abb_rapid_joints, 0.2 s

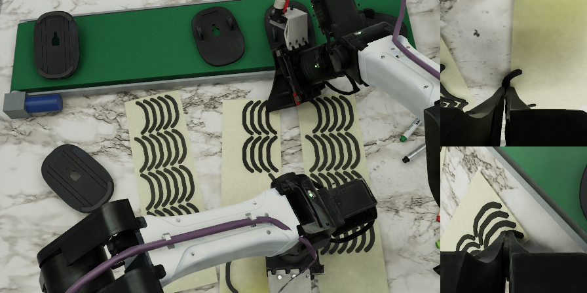R joints 24 137 104 -27 -42 0, 433 3 18, 8 76 -64, 59 -55 -59, 0. L joints -64 116 81 -56 0 111, 199 -20 14, -1 3 -100, -8 100 3, 4. Camera 4 0 852, 38 10 -92, 4 -99 -9
T_ROB_R: MoveAbsJ [23.8,137.3,103.6,-27.2,-41.6,-0.1], vmax, fine, tool0;
T_ROB_R: g_MoveTo 0.0;
T_ROB_L: MoveAbsJ [-64.0,116.4,81.3,-56.4,0.1,110.6], vmax, fine, tool0;
T_ROB_L: g_MoveTo 4.5;

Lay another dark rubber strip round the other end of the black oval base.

T_ROB_R: MoveAbsJ [24.0,137.3,103.2,-27.6,-40.1,0.1], vmax, fine, tool0;
T_ROB_L: MoveAbsJ [-63.6,117.9,83.3,-57.7,1.2,111.2], vmax, fine, tool0;
T_ROB_L: g_MoveTo 0.0;
